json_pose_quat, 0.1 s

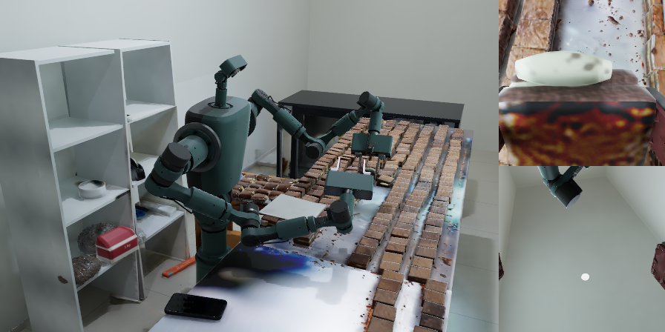R 560 31 256, -6 91 41, -100 -8 3, 74. L 606 235 163, -2 -66 -75, -100 6 -3, 58. Base. Camera 698 -1524 800, -29 89 -34, 95 31 0
{"right": {"position": [0.560, 0.031, 0.256], "rotation": [0.565, -0.388, 0.377, 0.623], "gripper": 0.074}, "left": {"position": [0.606, 0.235, 0.163], "rotation": [0.248, 0.637, -0.686, 0.249], "gripper": 0.058}, "base": [0.000, 0.000, 0.000]}

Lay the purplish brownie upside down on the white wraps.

{"right": {"position": [0.562, 0.038, 0.259], "rotation": [0.573, -0.385, 0.375, 0.618], "gripper": 0.072}, "left": {"position": [0.596, 0.194, 0.198], "rotation": [0.310, 0.617, -0.650, 0.317], "gripper": 0.054}, "base": [0.000, 0.000, 0.001]}
